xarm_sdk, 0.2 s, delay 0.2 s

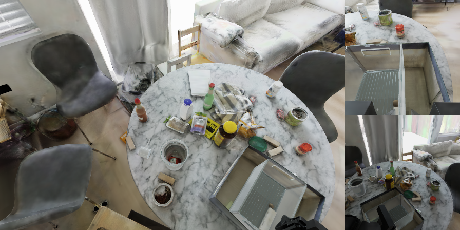R 281 -369 104, 83 -27 -50, -35 -93 -8, 26. Camera 151 4 771, 49 20 -85, 38 -93 -1
arm.set_servo_cartesian([280.6, -369.1, 103.8, -171.0, -59.8, -28.3])
arm.set_gripper_position(294)

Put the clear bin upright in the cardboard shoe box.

arm.set_servo_cartesian([268.4, -362.5, 163.4, -174.3, -59.2, -25.4])
arm.set_gripper_position(290)
